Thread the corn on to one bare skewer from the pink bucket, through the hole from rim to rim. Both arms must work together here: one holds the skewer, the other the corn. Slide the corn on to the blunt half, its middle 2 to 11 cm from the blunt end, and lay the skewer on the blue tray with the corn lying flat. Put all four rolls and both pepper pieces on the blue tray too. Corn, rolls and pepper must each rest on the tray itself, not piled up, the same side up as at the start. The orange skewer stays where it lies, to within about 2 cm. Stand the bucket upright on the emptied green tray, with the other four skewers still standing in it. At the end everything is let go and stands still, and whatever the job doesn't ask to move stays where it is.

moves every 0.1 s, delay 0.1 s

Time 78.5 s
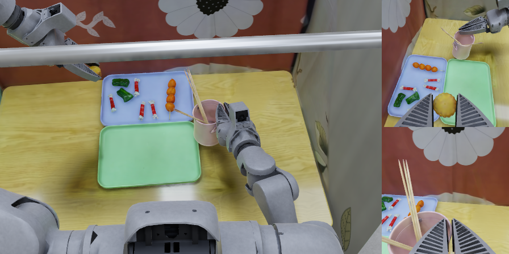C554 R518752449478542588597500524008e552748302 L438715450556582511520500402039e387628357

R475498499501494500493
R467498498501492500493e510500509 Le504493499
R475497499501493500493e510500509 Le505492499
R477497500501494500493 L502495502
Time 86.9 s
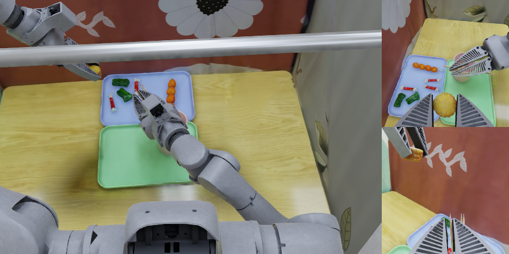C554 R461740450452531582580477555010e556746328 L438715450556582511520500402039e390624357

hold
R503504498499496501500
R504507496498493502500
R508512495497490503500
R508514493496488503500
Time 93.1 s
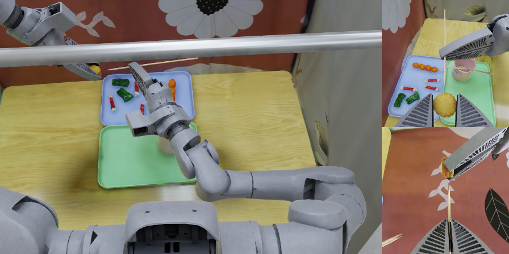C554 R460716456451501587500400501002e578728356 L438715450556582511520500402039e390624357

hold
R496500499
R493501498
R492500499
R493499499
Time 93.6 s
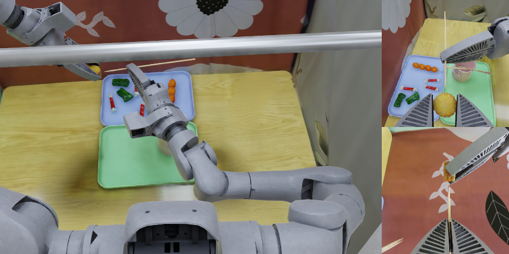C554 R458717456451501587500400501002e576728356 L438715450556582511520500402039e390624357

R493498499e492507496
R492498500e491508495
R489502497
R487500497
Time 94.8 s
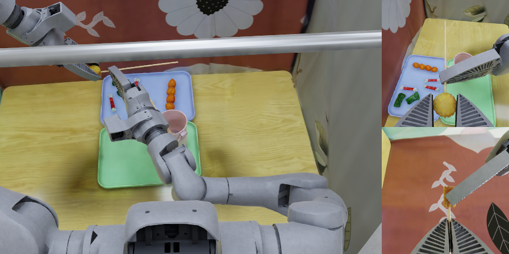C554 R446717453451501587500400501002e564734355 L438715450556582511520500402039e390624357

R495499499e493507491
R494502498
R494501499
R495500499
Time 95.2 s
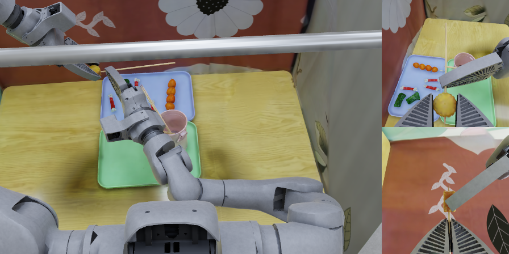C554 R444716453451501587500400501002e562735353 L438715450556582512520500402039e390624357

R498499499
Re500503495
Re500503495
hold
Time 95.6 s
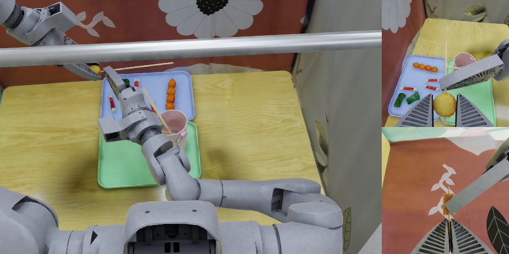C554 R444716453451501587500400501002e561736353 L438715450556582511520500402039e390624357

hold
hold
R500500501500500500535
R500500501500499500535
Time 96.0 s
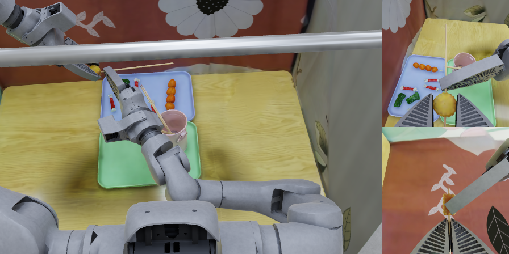C554 R443716453451501587500400501014e560736352 L438715450556582511520500402039e390624357

R500500500500500500522
hold
hold
hold
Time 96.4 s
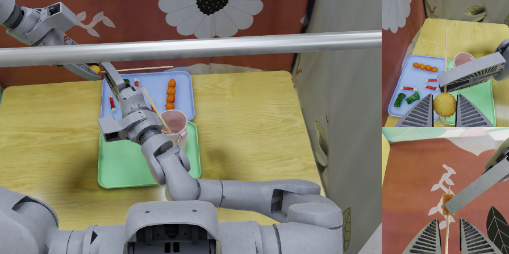C554 R443716453451501587500400501035e561736352 L438715450556582511520500402039e390624357

hold
R508501502500501500506
R515501504500502500506
R526501507500504500520
R534500510500506500518
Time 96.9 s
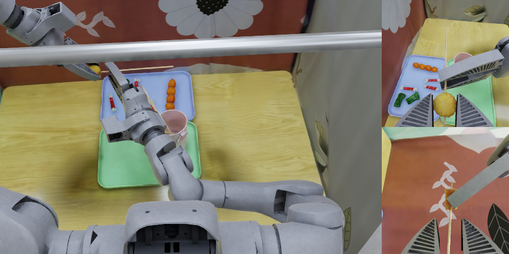C554 R449717454453501588500400501049e563736351 L438715450556582511520500402038e390624357

R531501509500506500509e509506486
R531500508500506500500e508507484
R531505505499505500500
R532502507500505500500
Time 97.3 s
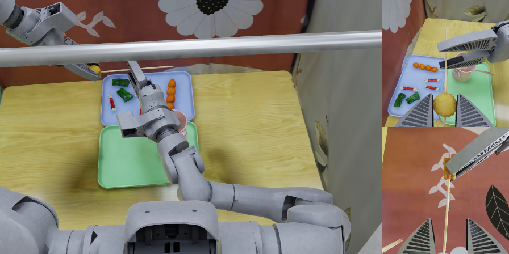C554 R462717457461501592500400501057e567737347 L438715450556582511520500402038e390624357

R531499508500505500500
R526497507500505500500e505504488
R521498505500504500500e501506487
R513504501499502500500
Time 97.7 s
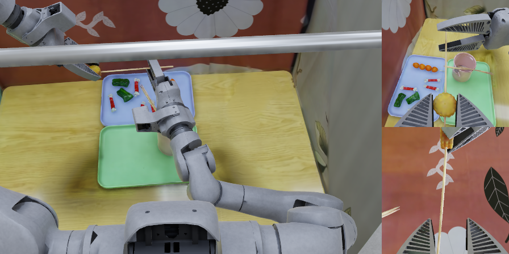C554 R473716460467501594501400501057e571738344 L438715450556582511520500402038e390624357

R511501502500502500500
R510499503
R509498502
R508498502500502500500e498504493
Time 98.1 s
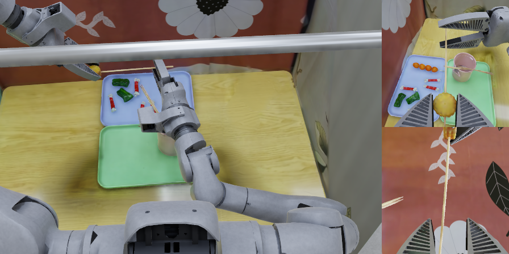C554 R476717461469501595500400501057e571739342 L438715450556582511520500402038e390624357

R507499502e496505492
R503502500
R504501501
R505499502500501500500
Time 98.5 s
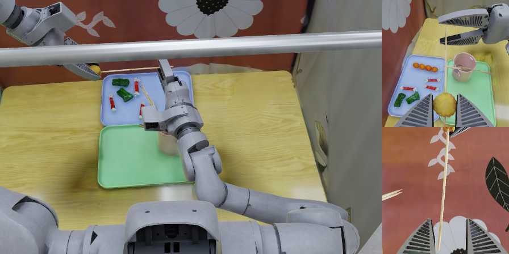C554 R479717461470501596500400501057e571739340 L438715450556582511520500402038e390624357

R503499501500501500460
R502499500500501500460
R501499500500500500464
R500499501500500500488
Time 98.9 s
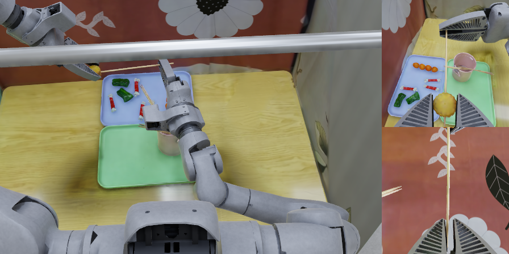C554 R480716462471501596500400501002e572739340 L438715450556582511520500402038e390624357

Re498502497
Re498502497
hold
hold
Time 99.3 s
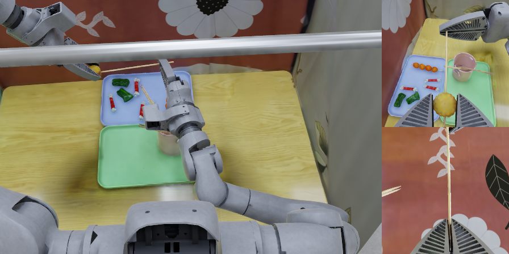C554 R480716462471501596500400501002e571740339 L438715450556582511520500402038e390624357

hold
hold
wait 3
R497501500500500500509
R493501500
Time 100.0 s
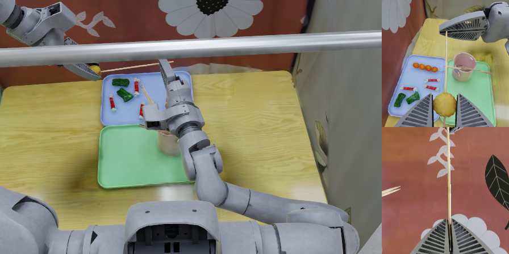C554 R480716462471501596500400501002e571740339 L438715450556582512520500402038e390624357

R490500499500498500500
R486499498
R480498496
R475498494 L502499499
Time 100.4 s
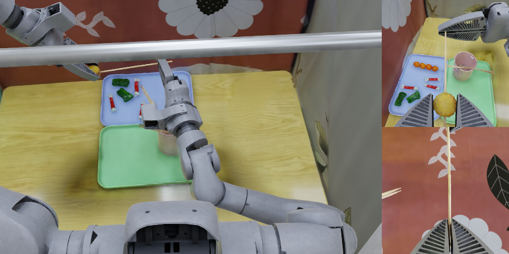C554 R476717462471501596500400501003e568740340 L437715450556582512520500402038e390624357

R477497495 L503499499
R479497496e479505498 L502499500
R479498496e478505496 L501498500
R478500495
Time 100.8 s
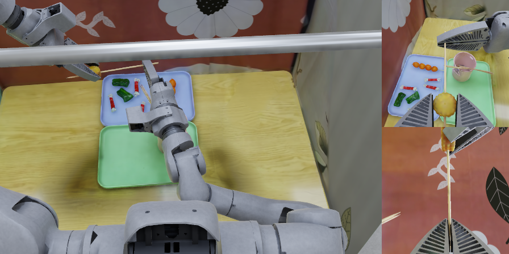C554 R467716460470501595500400501003e560742340 L438715450556582511520500402038e390624357

R478500495
R474500493
R478498495
R479498495
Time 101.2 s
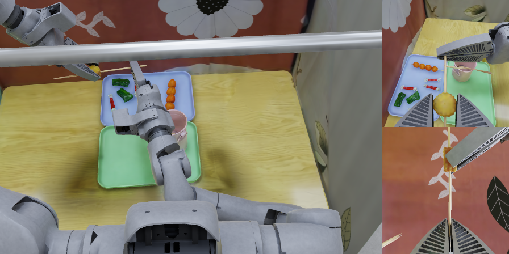C554 R459717458470501595500400501003e552743340 L437715450556582511520500402038e390624357

R479498495e479502494
R479499496e479502493
R486501497
R489500497
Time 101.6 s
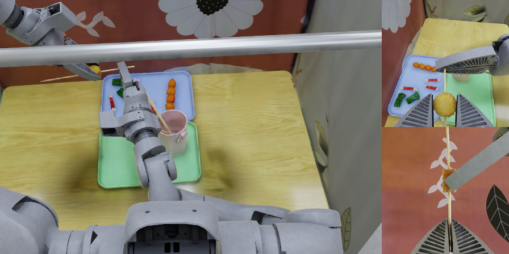C554 R452716457470501595500400501003e545743339 L438715450556582511520500402038e390624357

R488500496
R486500495
R486500495
R491499497
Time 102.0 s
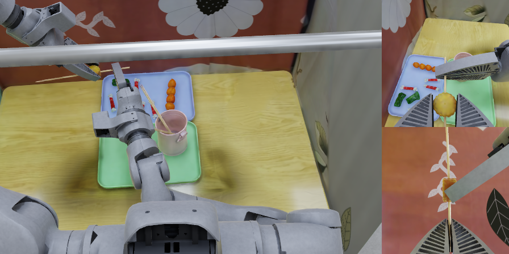C554 R448716456470501595500400501003e541743338 L438715450556582511520500402038e390624357

R492499498
R492500498
R493500498e493501494
R493499498e494501494
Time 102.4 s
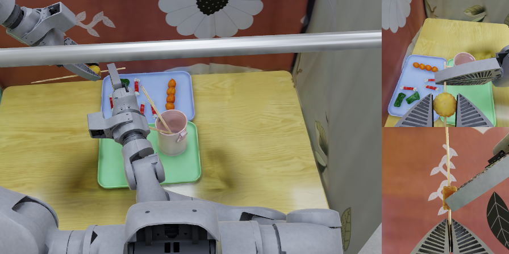C554 R445716456470501595500400501003e539743338 L438715450556582511520500402038e390624357

R495500498
R498500499500499500518
R500500500500500500518
R500499500500500501510
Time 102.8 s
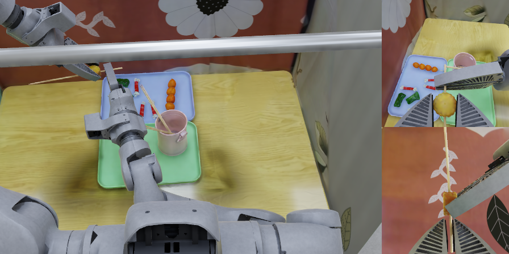C554 R444717455469501595499400501018e538743337 L438715450556582511520500402038e390624357

hold
hold
hold
hold
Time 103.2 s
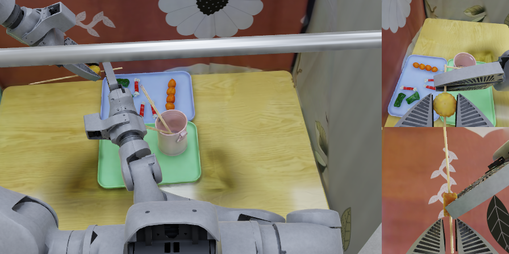C554 R444716455469501595500400501019e538743336 L438715450556582511520500402038e390624357

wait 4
R503500493
R505500487
R513501479500501499500 L501502506500498500490
R522502475500502499500 L502504512500497500490
R519503480 L501504511500497500490
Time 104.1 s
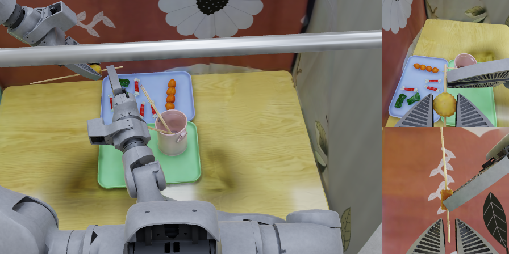C554 R449715448471500596500400501019e541744332 L439715452556582513521500402038e391624359

R523503489500503500500e509506480 L502507518500495500490
R531501494500505500500e508506478 L504509527500493500490
R534504494499506499500 L504512529499493501490
R520503496499503499500 L501509516499496501490
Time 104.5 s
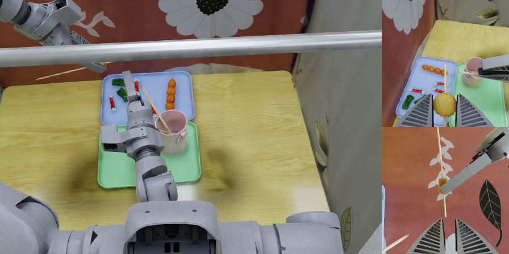C554 R461715445477500597501400500019e546747326 L441717462555581517529501404038e395626364

R521502497500503500500 L503513517499495501490
R531500497500505500500 L507517526499492500490
R537501496500506499500 L509521529499491500490
R522501497500503499500e506502485 L504516517499495501490
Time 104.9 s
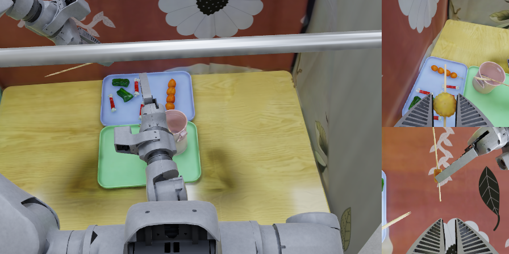C554 R472715443483500599501400500019e550747322 L444722471554581522537501407038e400629369

R522502497499503500500e505502483 L506520511499495501490
R528501495499504500500 L510525515500492500490
R534501495500505499500 L513531515499492500490
R521501497500503499500 L508521508498495501490
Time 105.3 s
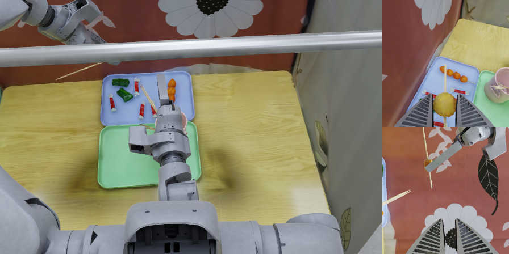C554 R484714442489500599501400501019e553748317 L448730478552581527546501411038e403632373

R522501497500504500500e505500488 L508522507499495501490
R531499497500505500500e507500484 L511527512500493500490
R534501495500505499500 L514534509498493500490
R520501496500503499500 L508524504498495501490
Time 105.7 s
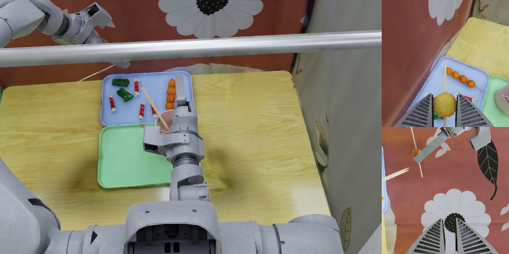C554 R495714441495500600501400500019e557748312 L452739482549581531553501415038e406637377

R519502497499503499500 L507523506499495501490e501513506
R526499497500505500500 L512528510500493500490e503517508
R530499497500505500500 L510539508498492501490
R518501498 L507525503498496501490
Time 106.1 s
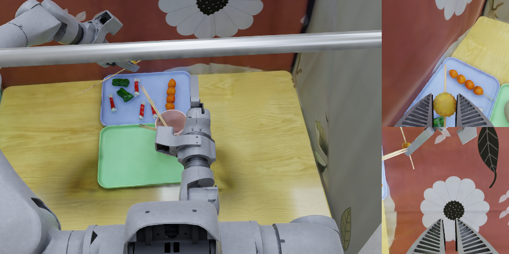C554 R505714440501501600501400501019e560748309 L457749487546581536560501420038e408642380

R511500498e502499490 L508523505499496501490
R511500498500502499500e500500489 L511528511499493500490
R509503497 L514535510499492500490
R506501499 L507524505499495501490e505516506
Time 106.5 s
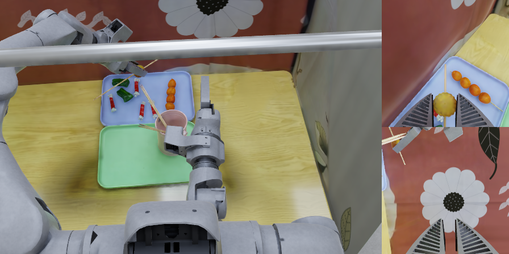C554 R510714440503501600501400501019e561747306 L462758491543581540567501426038e413648383

R502500500 L507525503499496501490
L506532508499493501490
L509533506498494500490
L507528503499497500490
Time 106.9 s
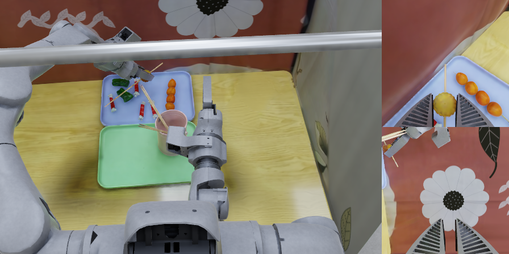C554 R510714440503500600500400500019e562747306 L466768494540581542572500431038e417655386

L503525502499498501490
L503519502
L503515501
Re496500496 L502513500
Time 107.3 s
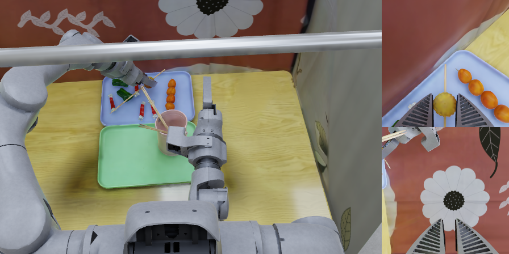C554 R510714440503501600500400501019e562747306 L467776495539582542573500432038e421661388

Re496500496 L501511499e498509500
R499501499 L500509499e497507500
L494512497
L494510499
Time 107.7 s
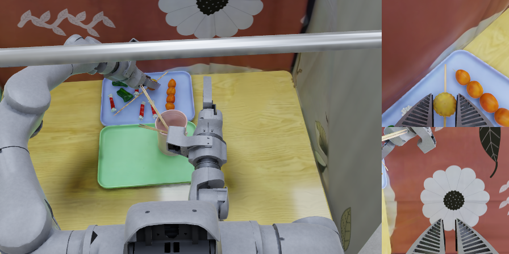C554 R510714440503501600500400501019e562747305 L468778495540581543573500432038e422664388

L496509499
L498508499
L498508499
L498506499500499501514
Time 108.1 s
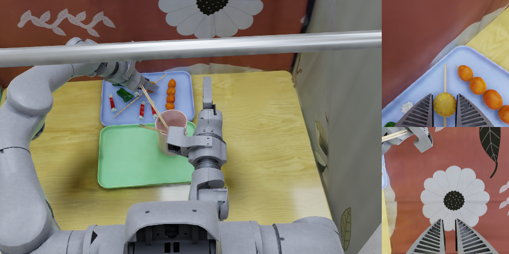C554 R510714440503501600500400501019e562747305 L468781495539582542574500432038e422665388

L497504499500499501509
L498502499500500500506
L498501500
hold
